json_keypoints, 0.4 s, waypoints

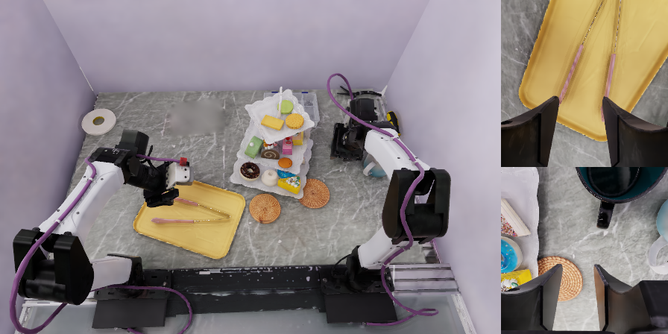R 358 -299 110, 48 2 -87, -14 -99 -10, 40. L 223 207 133, 13 -56 -82, -99 -10 -9, 51. Camera -192 7 941, 52 -3 -85, -3 -100 2
{"right": {"points": [299.7, -301.3, 215.0, 362.0, -269.8, 112.9, 353.7, -328.5, 107.1]}, "left": {"points": [207.3, 274.1, 230.6, 187.8, 202.9, 129.6, 258.5, 210.3, 135.9]}}

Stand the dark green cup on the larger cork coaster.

{"right": {"points": [377.3, -387.8, 255.6, 430.3, -358.3, 148.2, 431.7, -414.6, 148.3]}, "left": {"points": [223.1, 384.5, 284.4, 207.0, 303.4, 188.8, 283.4, 326.9, 189.3]}}
